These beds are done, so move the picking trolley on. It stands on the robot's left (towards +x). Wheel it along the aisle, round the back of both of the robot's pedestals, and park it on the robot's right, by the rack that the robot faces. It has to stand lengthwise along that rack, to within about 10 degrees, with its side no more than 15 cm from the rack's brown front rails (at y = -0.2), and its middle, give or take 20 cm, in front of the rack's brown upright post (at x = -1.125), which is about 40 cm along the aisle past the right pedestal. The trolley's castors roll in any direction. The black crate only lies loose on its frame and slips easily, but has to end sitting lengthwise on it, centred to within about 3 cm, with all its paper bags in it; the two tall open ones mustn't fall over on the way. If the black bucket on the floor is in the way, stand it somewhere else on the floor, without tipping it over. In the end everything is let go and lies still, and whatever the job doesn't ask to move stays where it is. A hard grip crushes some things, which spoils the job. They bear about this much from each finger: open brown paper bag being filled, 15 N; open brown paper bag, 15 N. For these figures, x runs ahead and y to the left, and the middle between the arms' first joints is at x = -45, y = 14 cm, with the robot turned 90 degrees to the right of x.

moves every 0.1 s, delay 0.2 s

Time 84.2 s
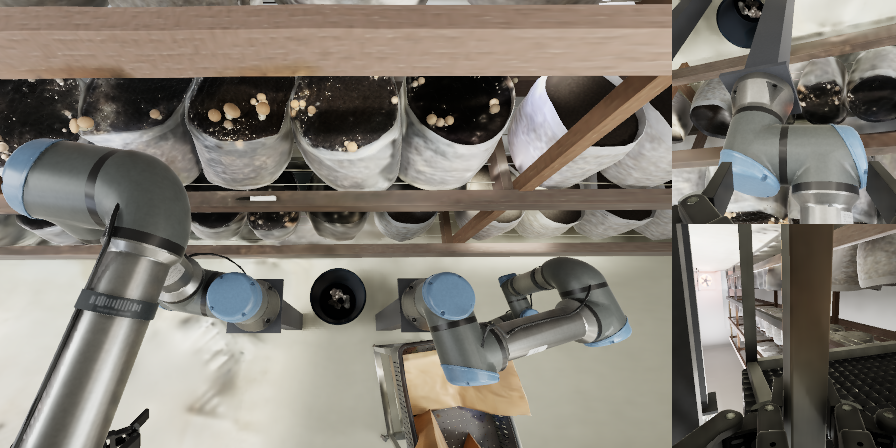C569 R621843245407500462538500407027 L405666224520582554403507525087

R484500502500495500490
R485500502500495500490
R484500502500495500490
R486500503500496500490
R486500503500496500490
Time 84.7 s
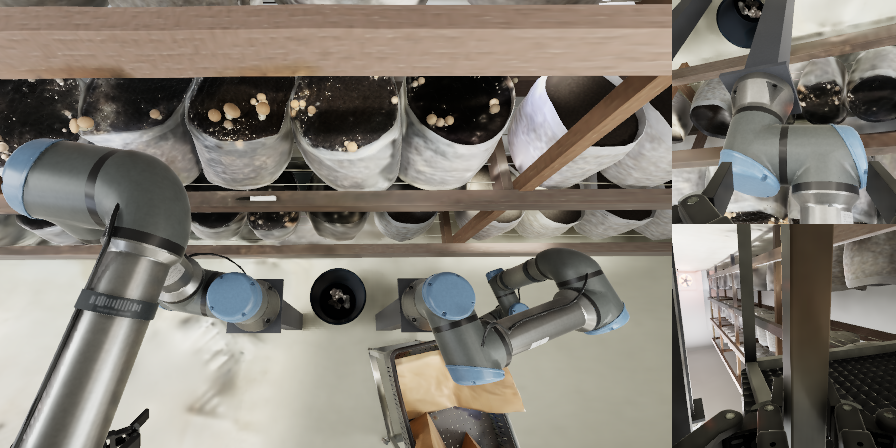C569 R614843246411500454546500411027 L405666224520582554403507525087

R487500502500497500490
R488500502499497500490
R488500501499497500490
R489500501
R489501500500498501490
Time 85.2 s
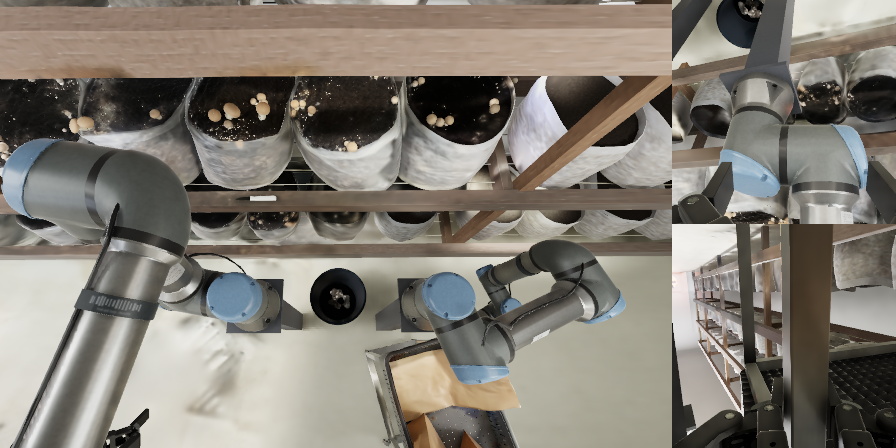C569 R609843247413500450550499413027 L405666224520582554403507525087

R491500501
R491501501500498501490
R492501501
R492501501500498500490
R493501500
